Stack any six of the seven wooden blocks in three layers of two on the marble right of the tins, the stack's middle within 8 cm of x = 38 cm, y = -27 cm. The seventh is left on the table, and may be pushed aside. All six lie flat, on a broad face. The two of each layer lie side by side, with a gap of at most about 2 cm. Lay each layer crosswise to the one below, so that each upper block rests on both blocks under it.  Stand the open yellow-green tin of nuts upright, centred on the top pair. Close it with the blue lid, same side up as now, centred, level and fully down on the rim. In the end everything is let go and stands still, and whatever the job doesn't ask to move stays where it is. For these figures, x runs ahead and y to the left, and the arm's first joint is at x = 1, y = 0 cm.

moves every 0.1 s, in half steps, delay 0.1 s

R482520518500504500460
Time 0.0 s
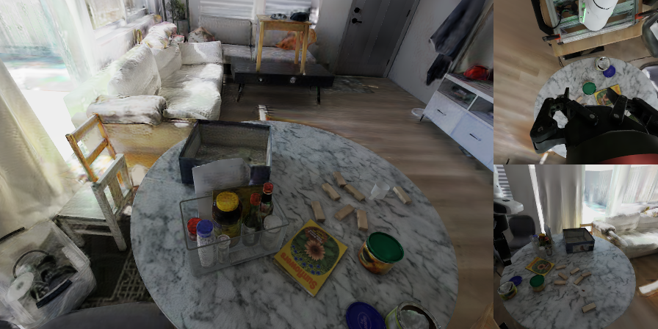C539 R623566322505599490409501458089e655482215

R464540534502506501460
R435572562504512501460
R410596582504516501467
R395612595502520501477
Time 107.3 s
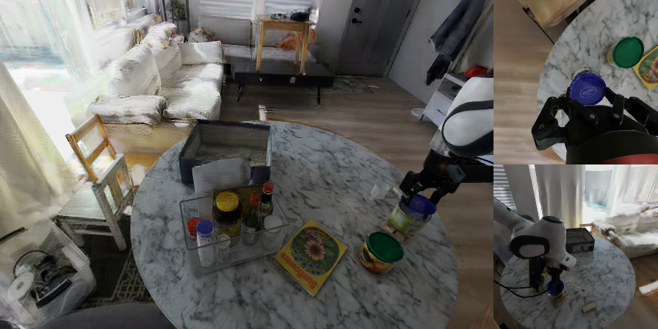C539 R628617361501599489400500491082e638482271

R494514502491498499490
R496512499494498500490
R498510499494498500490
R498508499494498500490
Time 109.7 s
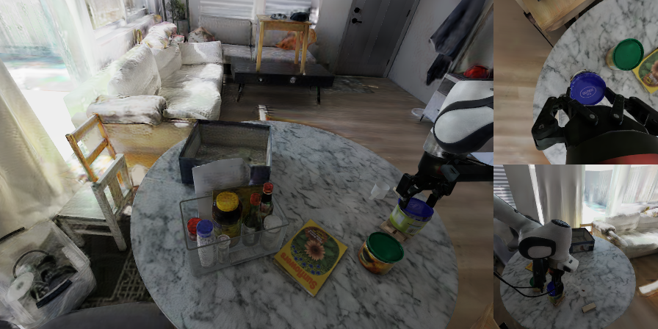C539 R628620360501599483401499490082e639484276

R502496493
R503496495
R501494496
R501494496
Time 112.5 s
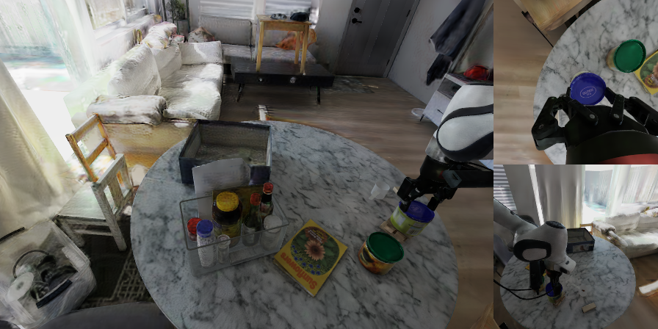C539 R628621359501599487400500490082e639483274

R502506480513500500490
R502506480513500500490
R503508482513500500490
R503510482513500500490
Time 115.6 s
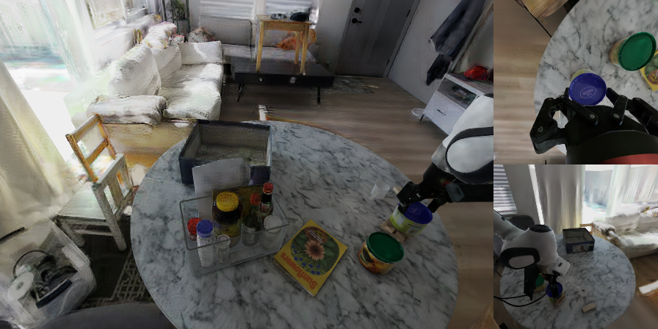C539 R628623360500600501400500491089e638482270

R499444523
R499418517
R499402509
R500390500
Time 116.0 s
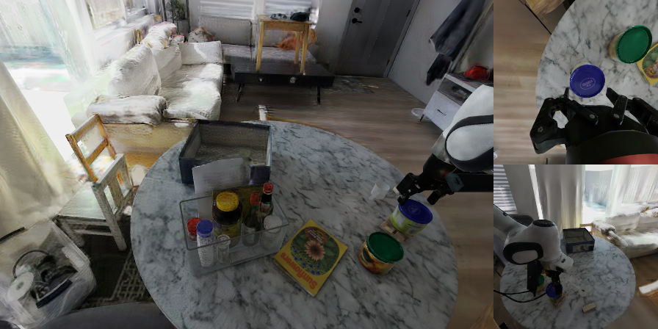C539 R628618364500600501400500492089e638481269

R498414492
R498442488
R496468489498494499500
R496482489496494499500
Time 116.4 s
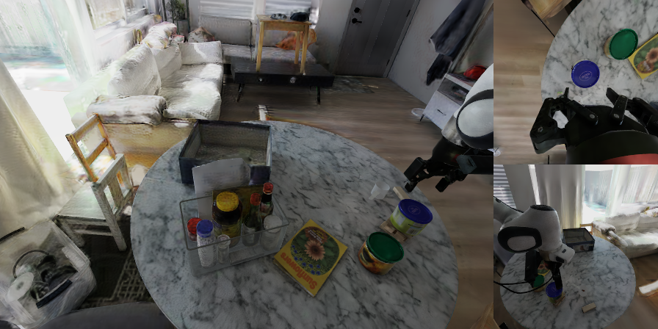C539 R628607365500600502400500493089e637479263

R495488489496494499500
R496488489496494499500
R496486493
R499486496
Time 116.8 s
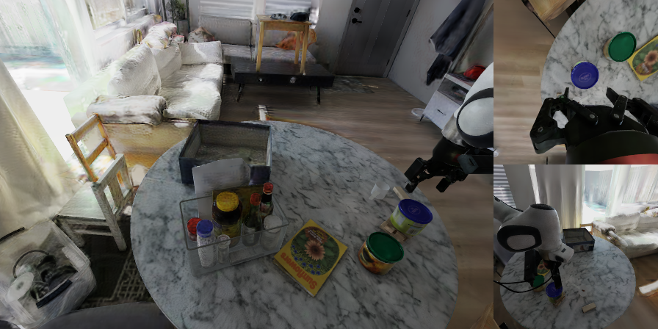C539 R628607363500600500400500491089e637479262

R500490500
R501494502
hold
hold
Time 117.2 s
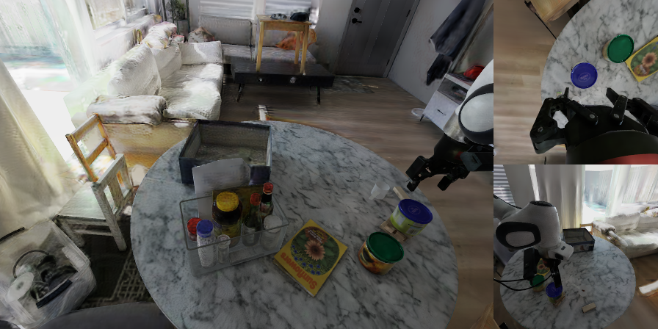C539 R627605363501600500401501490089e637479261

hold
hold
hold
hold
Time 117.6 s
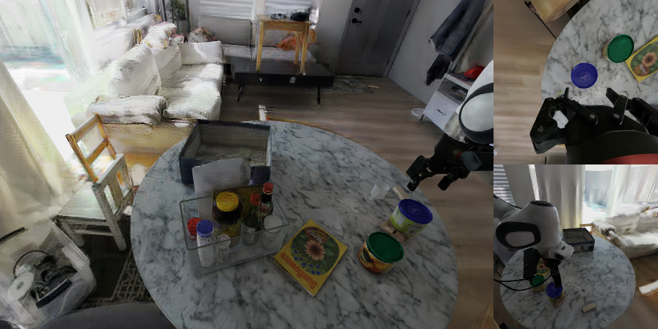C539 R628605363501600500401501490089e637479261

hold
hold
hold
hold
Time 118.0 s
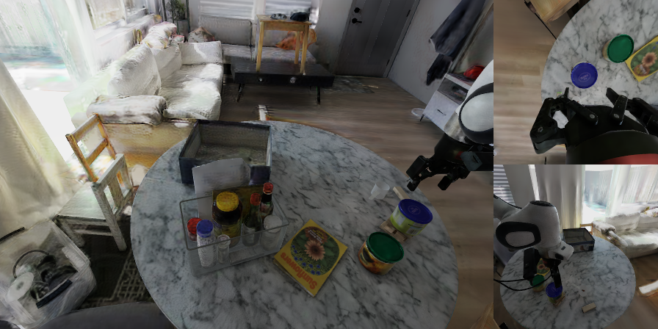C539 R628605363501600500401501490089e637479261

hold
hold
hold
hold
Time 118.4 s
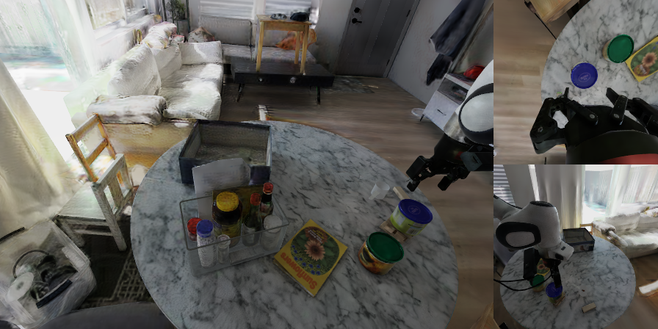C539 R627605363500600500401500490089e637479261

done
